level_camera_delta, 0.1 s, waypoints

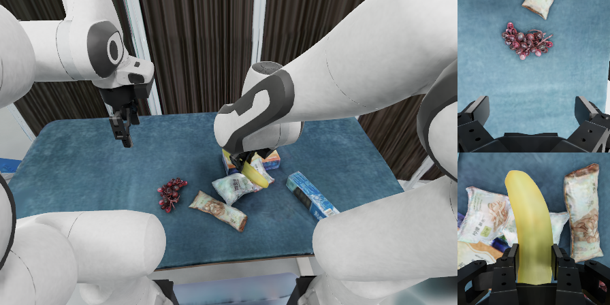R 45 582 546, -11 99 11, -66 1 -75, 31. L -252 449 528, 1 100 -1, 6 -1 -100, 85. Camera 749, 0 70 71, 100 0 0

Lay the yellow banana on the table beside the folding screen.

R525503517499500501482 L512512498500500500479
